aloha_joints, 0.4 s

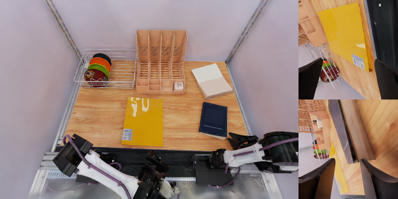R joints -94 104 38 -62 -63 -47, 128 -428 60, 91 21 -37, -34 -17 -93, 43. L joints -118 97 68 -60 -49 1, -7 16 135, 66 -34 -67, -59 32 -74, 82. Camera -108 14 855, 51 2 -86, 1 -100 -1
[-2.051, 1.699, 1.179, -1.044, -0.848, 0.016, 0.98, -1.648, 1.821, 0.666, -1.079, -1.104, -0.813, 0.52]

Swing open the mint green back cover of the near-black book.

[-2.103, 1.737, 0.977, -1.285, -1.019, -0.512, 0.99, -1.648, 1.821, 0.667, -1.079, -1.104, -0.814, 0.51]
